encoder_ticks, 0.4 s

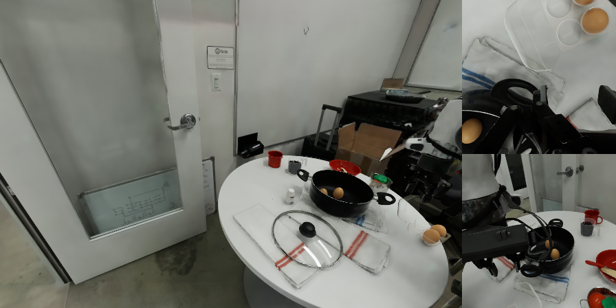R joints -29 27 4 -148 -13 174 -68, 378 -155 171, -3 1 -100, -82 57 3, 53. Camera 346 692 602, 71 -52 -47, -58 -81 2
1713,2353,2092,359,1902,4023,1272,53

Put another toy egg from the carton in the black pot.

1639,2312,2071,260,1794,4098,1115,53
